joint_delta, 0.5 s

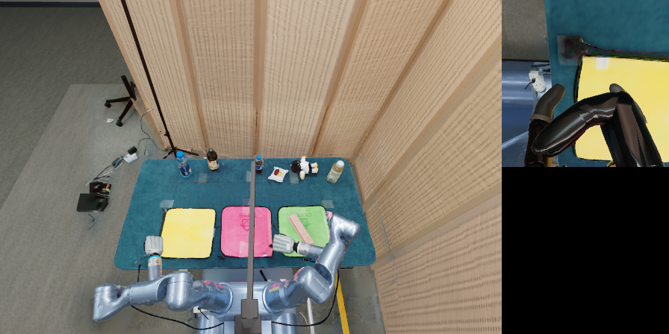R joints 57 -73 -34 -98 -100 75 -51, 259 -170 95, -1 0 -100, 13 99 0, 47, tips -30 95 113, -45 135 134, -48 85 91, -60 85 75, -70 83 58. L joints 6 -69 -14 -114 62 71 68, 233 465 101, 1 0 -100, 100 5 1, 52, tips 32 89 120, 52 133 135, 49 82 88, 57 80 67, 73 82 57. Camera -132 4 1418, 55 -2 -83, -1 -100 1

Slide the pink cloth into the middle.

R434554470516471558528509t500500500i500499500 L502575486565499436374508t500501499i500500500
